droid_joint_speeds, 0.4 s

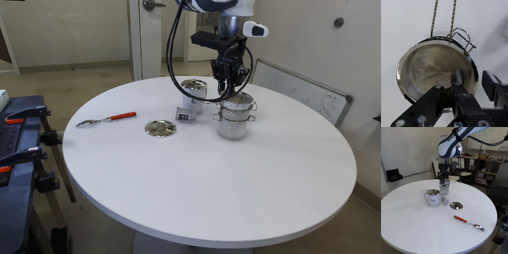R joints -4 44 -1 -89 -2 134 -16, 706 -54 124, 0 -3 -100, -24 97 -3, 31. Camera 311 -599 393, 39 76 -52, 90 -43 6

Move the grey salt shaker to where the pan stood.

[0.02, -0.33, 0.00, -0.33, -0.01, -0.01, 0.06, 0.66]
